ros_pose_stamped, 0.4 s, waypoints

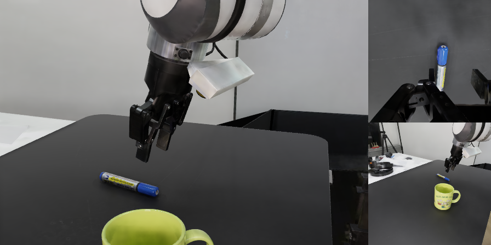R 511 -207 92, 26 -7 -96, 19 98 -2, 53. Camera 264 328 316, 32 -90 -29, -94 -34 0
pose: {position: {x: 0.5112, y: -0.2071, z: 0.0919}, orientation: {x: 0.091, y: 0.987, z: -0.023, w: 0.133}}
gripper: {position: 0.0533}

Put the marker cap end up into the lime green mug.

pose: {position: {x: 0.5232, y: -0.2190, z: 0.0761}, orientation: {x: 0.096, y: 0.983, z: -0.015, w: 0.153}}
gripper: {position: 0.0536}
